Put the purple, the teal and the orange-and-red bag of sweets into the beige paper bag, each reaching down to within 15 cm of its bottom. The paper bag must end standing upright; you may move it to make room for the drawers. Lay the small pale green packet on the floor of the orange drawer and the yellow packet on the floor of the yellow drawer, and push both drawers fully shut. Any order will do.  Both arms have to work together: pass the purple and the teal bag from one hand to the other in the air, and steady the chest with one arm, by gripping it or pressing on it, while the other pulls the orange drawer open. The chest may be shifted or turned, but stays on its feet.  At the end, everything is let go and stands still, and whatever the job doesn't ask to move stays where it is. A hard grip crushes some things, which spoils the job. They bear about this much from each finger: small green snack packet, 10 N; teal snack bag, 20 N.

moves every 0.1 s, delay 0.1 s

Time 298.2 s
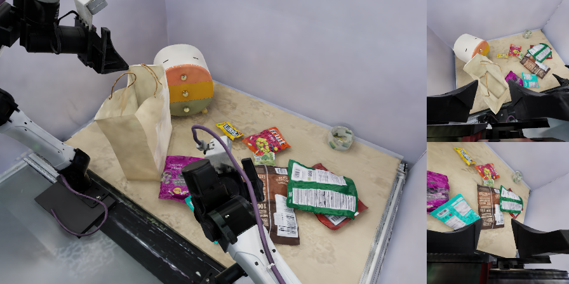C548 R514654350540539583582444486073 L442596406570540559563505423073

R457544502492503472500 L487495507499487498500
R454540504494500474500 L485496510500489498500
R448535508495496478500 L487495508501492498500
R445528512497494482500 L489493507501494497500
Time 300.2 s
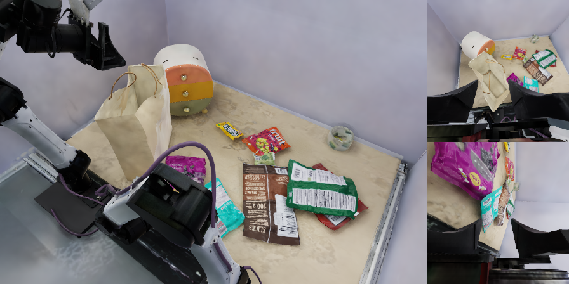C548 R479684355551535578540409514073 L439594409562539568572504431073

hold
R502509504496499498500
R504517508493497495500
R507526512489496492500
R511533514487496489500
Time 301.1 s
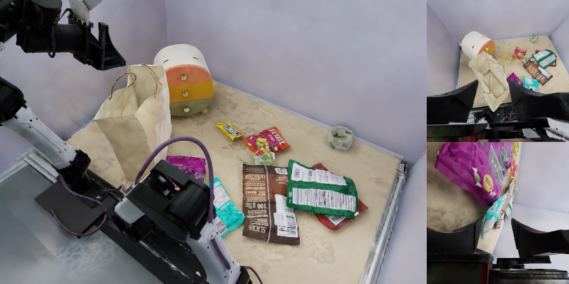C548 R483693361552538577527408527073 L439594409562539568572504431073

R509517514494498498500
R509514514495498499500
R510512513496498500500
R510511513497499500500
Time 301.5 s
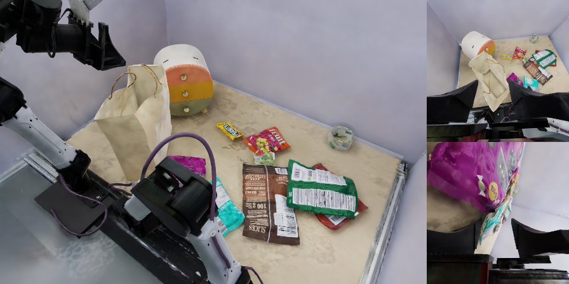C548 R485696365552539576523408531073 L439594409563539567572504431073

R506508510498499501500
R502505507499499503500
R501504504499499503500
R502504501
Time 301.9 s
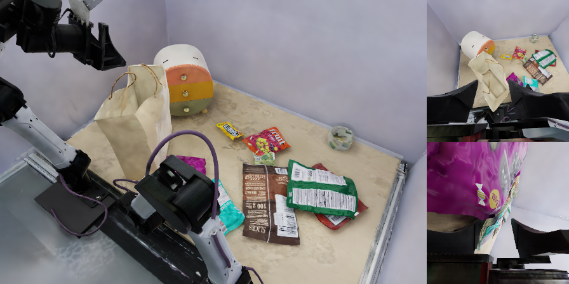C548 R486697367552539576523408532073 L439594409563539567572504431073

R502504501498499502493
R502503500498500502493
R502503500498500502486
R500502501499500503486
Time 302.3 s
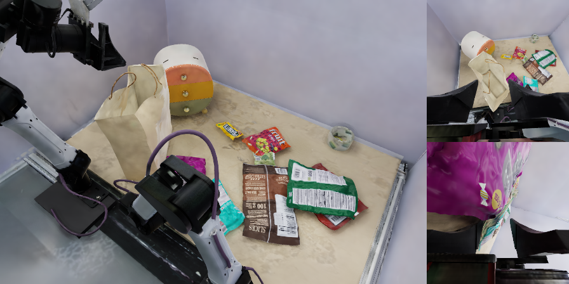C548 R487697367552539576522408533065 L439594409563539567572504431073

R499502500499500503486
R499501500499500502486
R499501500499500501486
R500501500500500500486
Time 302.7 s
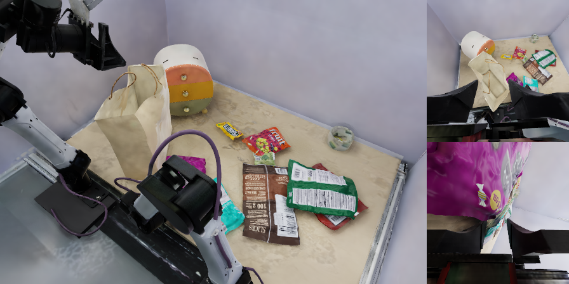C548 R487698367551541576524409533044 L439594409563539567572504431073

R500500500500500500486
R500499500500500500486
R501499500500500499486
R501499500500500499486
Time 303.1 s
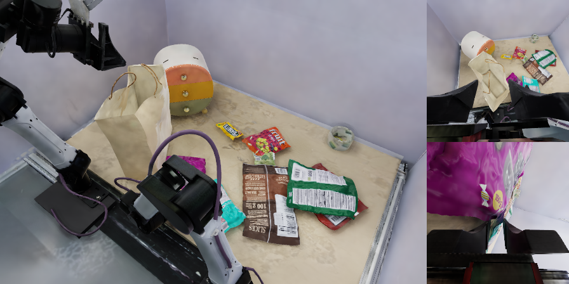C548 R487698367551542575525409534027 L439594409563539567572504431073

R501499500500500499486
R501499500500500499488
R500499500500500499491
R500499500501500500493
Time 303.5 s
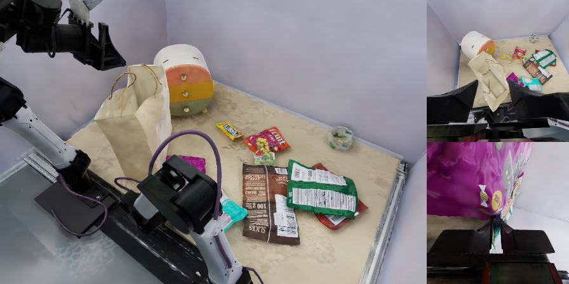C548 R487698367551541575524409533014 L439594409563539567572504431073

R500500500500500500495
hold
hold
R499501499500500500504
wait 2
R502484502
R503468503
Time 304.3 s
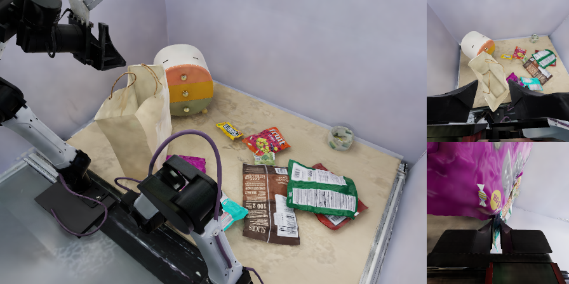C548 R487698367551541575524409533013 L439594409563539567572504431073

R504448506
R504433508
R497422511503495499500
R490418510505490499500
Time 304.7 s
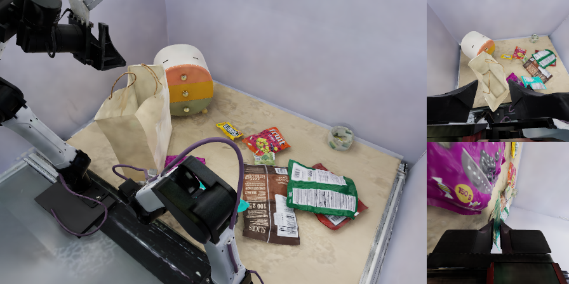C548 R487681369549541577529409530012 L439594409563539567572504431073

R485414509506485498500 L505500495492500495500
R481411510508483498500 L509499491485500489500
R475407512510481498500 L517498483473500480500
R472407513511480499500 L522497479464499473500
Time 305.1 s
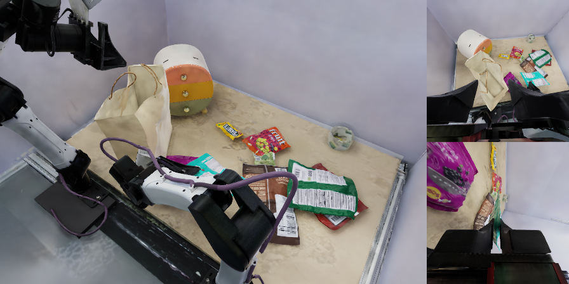C548 R484657372537536585528408527012 L440594407566541563571494430073

R470406515512480500500 L528495473456500467500
R469405515512480501500 L532492469451500462500
R468404515513480502500 L535493465449502461500
R467403515513479503500 L537492463447502460500
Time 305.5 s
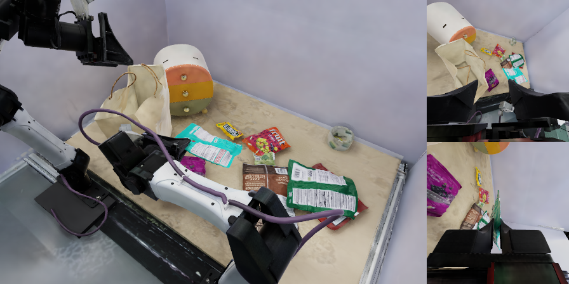C548 R478631375521527594525406522011 L447595402576543548565449444073

R467406513513479504500 L537487464449502460500
R468408512513479505500 L536482466451502460500
R472422510511482505500 L532480473459501465500
R475435508510484504500 L527480479465500470500
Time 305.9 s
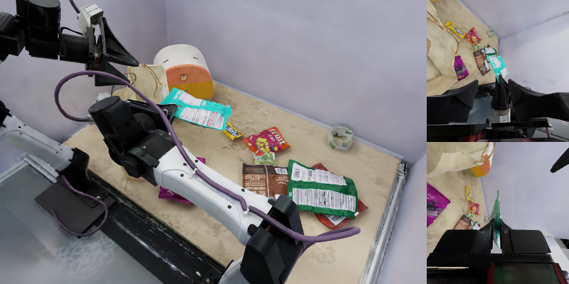C548 R472605378505518598526405516011 L454596393589534531542413475073

R479459507507489502500 L518479487476500478500
R482479506504492501500 L512481492485500484500
R484490506503495500500 L507485497492500490500
R485492506503496501500 L505491498495501494500
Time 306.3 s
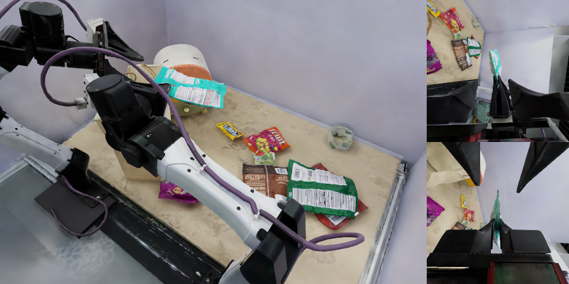C548 R470597379498514599525404514011 L457592391593524527527404491073

R487491505503496502500 L503495498497501496500
R487491505503496503500 L503497498498501497500
R488491504503497504500 L502498499
R492491502503498504500
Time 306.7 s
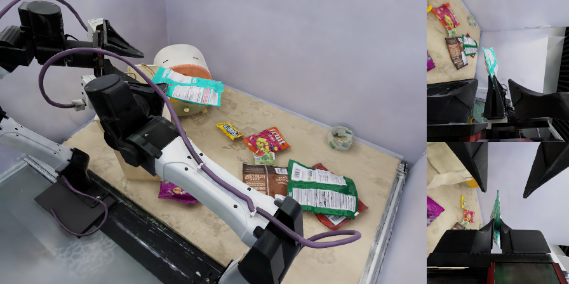C548 R467597380496514599524404515011 L458591390594522526524403493073

R496493500502499503500
R499495499
R500498499
hold
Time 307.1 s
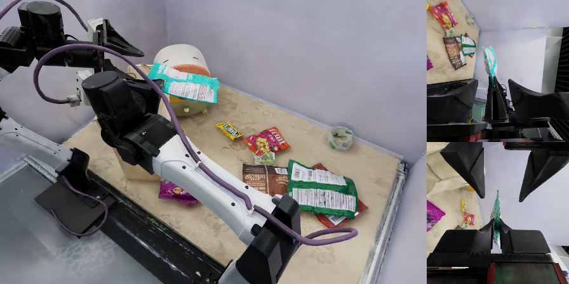C548 R466595380495512599527405513011 L458590390594521526523403494073

hold
R501502500
R501502500
R501502500
R501502500
R501502500
R501502500
R501502500
R501502500 L511508503493494499500
L521516505486488497500
R501502500 L530518508484486496500
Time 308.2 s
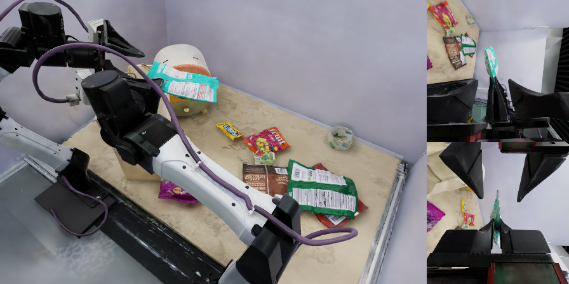C548 R466595380494512599527405513011 L460593390594522526524403498073

L534513514486486495500
L535503520491488494500
L535500521495491495500
L524497517498493495500
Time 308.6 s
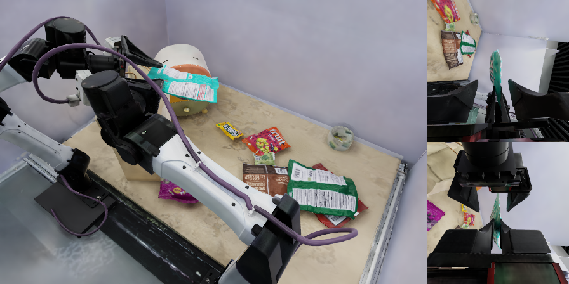C548 R466595380495512599526404513011 L469599392592525531523403510073

L514495512499495496500
L505494507499497496500
L501494506499497497500
L500494506500498497493
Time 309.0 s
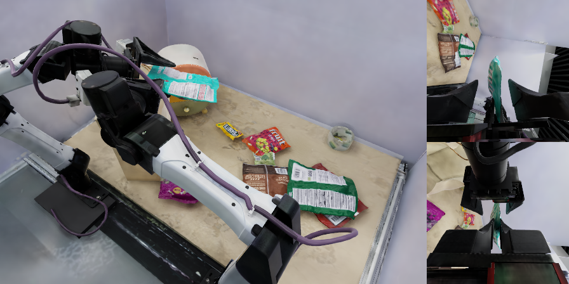C548 R466595380495512599526404513011 L474600393591524533522403511073

L500495506500498498493
L500496506500498498486
L500498503500499499486
L500499501500499500486
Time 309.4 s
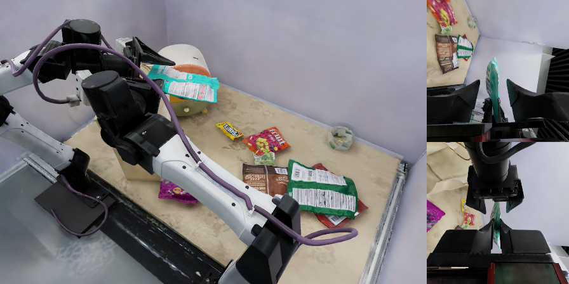C548 R466595380495512599526404513011 L474599395591523534520403512057

L500500500500500500486
L500500500500500500486
L500500500500500500486
L500500500500500500486
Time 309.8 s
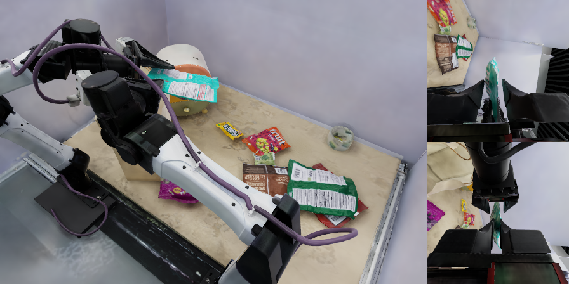C548 R466595380495512599526404513011 L474598395591523534520403512039

L500500500500500500486
L500500500500500500486
L499500500500500500486
L500499500500500500486
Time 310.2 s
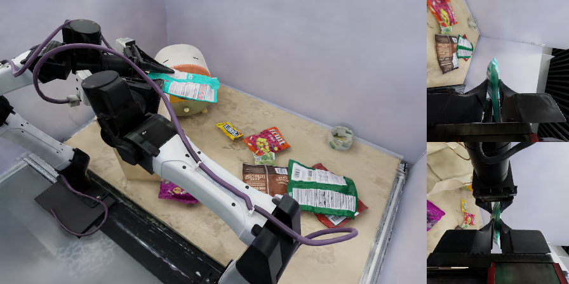C548 R466595380495512599526404513011 L474599395591523534520403512022

L500499500500500500488
L500499500500500500490
L500499500500500500492
L500498500500500500494
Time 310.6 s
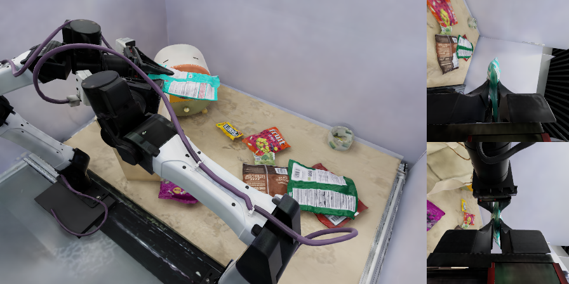C548 R466595380495512599526404513011 L474599395591523534520403512016

L500498500500500500494
hold
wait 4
L499498500
L499498500
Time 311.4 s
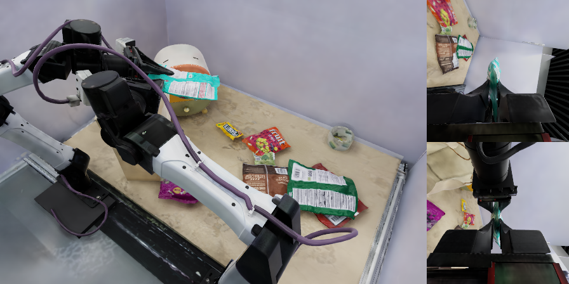C548 R466595380495512599526404513011 L474599395591523534520403512016

L499498500
hold
R500500500500500500540
R500500500500500500540
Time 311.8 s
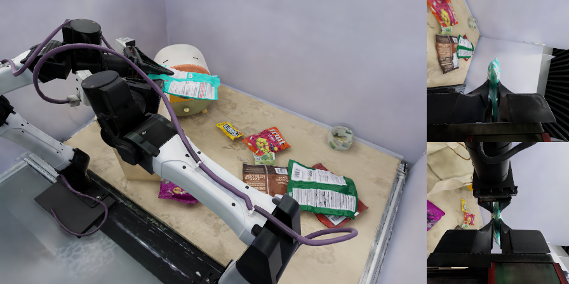C548 R466595380495512599526404513018 L474599395591524534521403512016

R500500500500500500540
R500500500500500500525 L500498500
R500500500500500500521 L500498500
R500500500500500500511 L500498500
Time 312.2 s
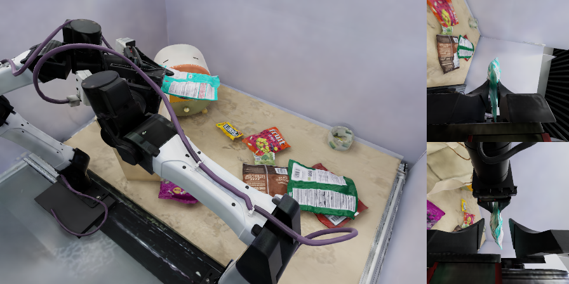C548 R466595380495512599526404513072 L474599395591524534521403512016

L500498500
L500498500
L500498500
R500498486 L494491498
R500497472 L487484495
R501494452 L481479498510501503490
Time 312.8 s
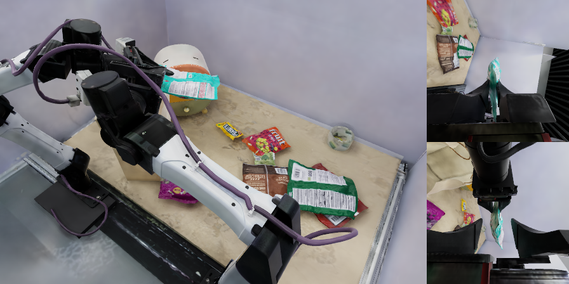C548 R465595378495512599526404513072 L473597395591523535520403512016

R504491438 L477480502519503508490
R510519452498503500500 L471480507534506516490
R515549472495506499500 L466482510546509523490
R515580491491508497500 L463482514556510528490
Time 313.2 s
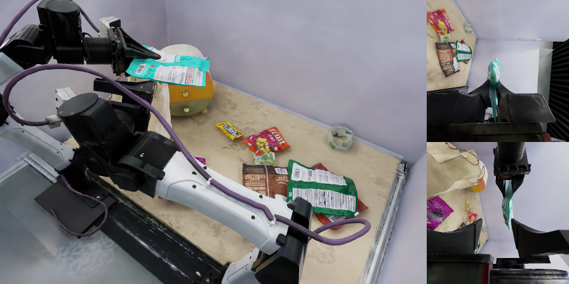C548 R464598363491512599528405514072 L464583396591517537522403490016

R509592498490507497500 L462485514562511532490
R506593499490506499500 L463492513564512537490
R507589498491506502500 L464494513566512539490
R506584499492505506500 L465496515563511538490
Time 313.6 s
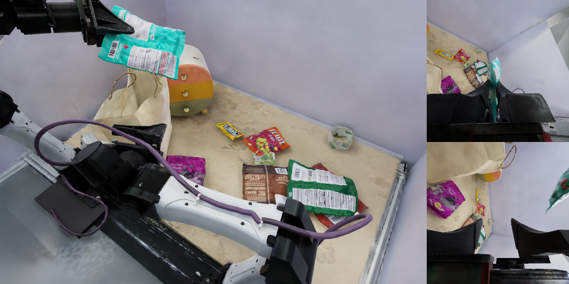C548 R467629362499525597520405524072 L452569399590513542538430440016

R503582500493505508500 L467498514559511537490
R500586501492504507500 L474505512548508532490
R496589501491504506500 L482509508537508528490
R494589501491503506500 L493518504524506523490
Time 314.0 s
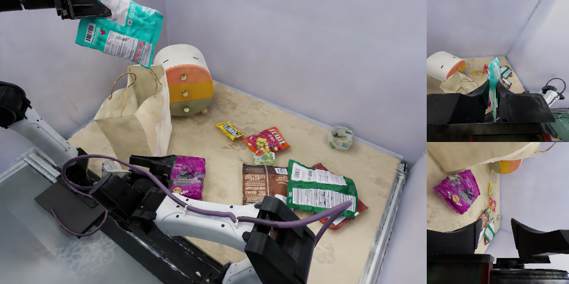C548 R469656361504533594522407531072 L442562402589512544546476414016

R494585501491503507500 L499518502514505517490
R494569501493502508500 L504518500507504513490
R494554502495502508500 L505515499504503509490
R493530503498501508500 L506513499502503507490
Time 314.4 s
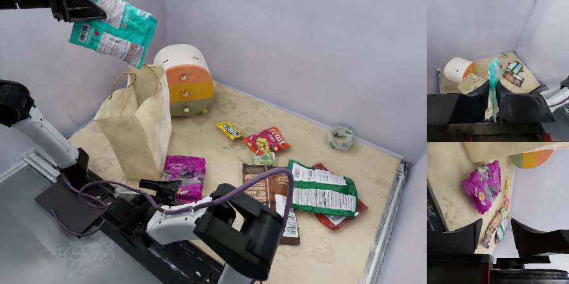C548 R470680361507541591522410538072 L441564403588516544546490412015

R493515503499501507500 L507511498502503506490
R495505502500500505500 L506509498501503505490
R496502501499500503500 L504506498500502503490
R498503501 L503504499
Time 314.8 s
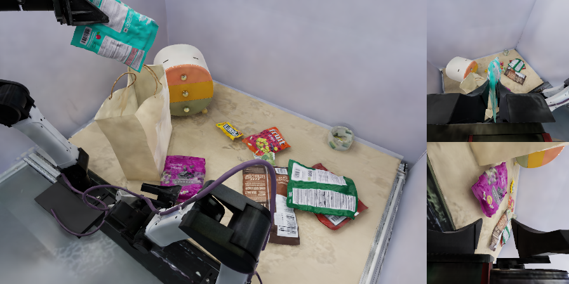C548 R469683361506541591528412538072 L442567402588519543544493411015

R499504500 L502503500
R500503500 L502502500
R500502500
hold
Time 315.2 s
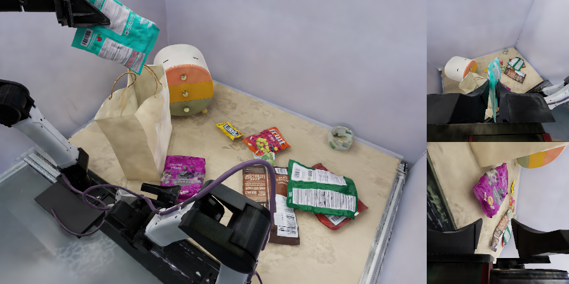C548 R468684361505542591529412539072 L442567402589521542544494410015

hold
hold
L499498500
L499498500
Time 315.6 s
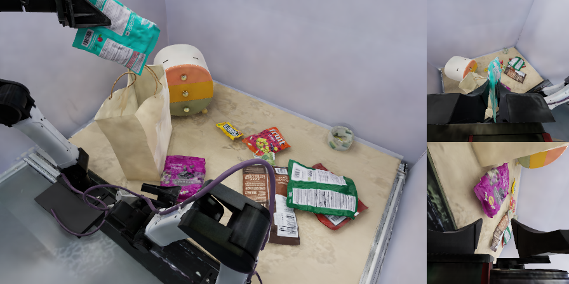C548 R469684361505542590528412539072 L443568402588521542544494410015

L499498500
R499498501 L499498500
R499498501 L499498500
R498498501 L499498500
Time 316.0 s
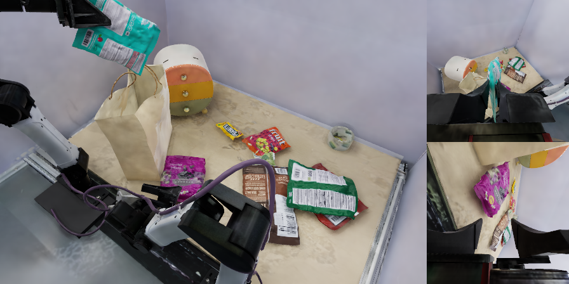C548 R469685361506543590528412540072 L443568402588521542544494410015

R499498501
hold
hold
hold
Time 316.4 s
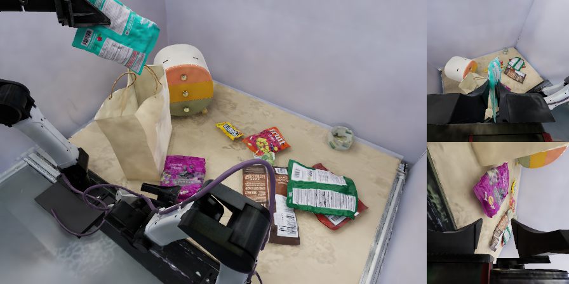C548 R468684361505542590528412539072 L442567402589520542544494410015

R500509506499498496500 L494511500498497503490
R500517512498495491500 L489521499496495507490
R500526518496493487500 L484532498495494509490
R499530520495490485500 L482540500495492511490
R499527520495490487500 L479541503496490510490
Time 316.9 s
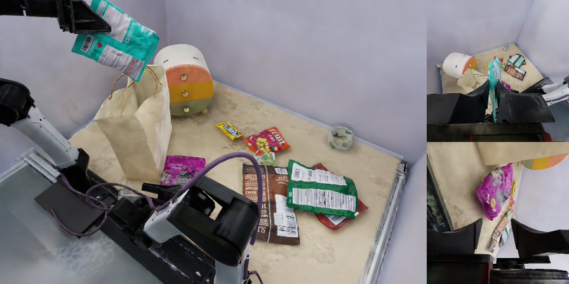C548 R469690366508545589518412543072 L441575401586529542545494411015

R499523521496490489500 L478536504497488508490
R498515521498491493500 L482533506498487508490
R497510521499493496500 L484532508499485509490
R497506521500494498500 L489536510500482512490
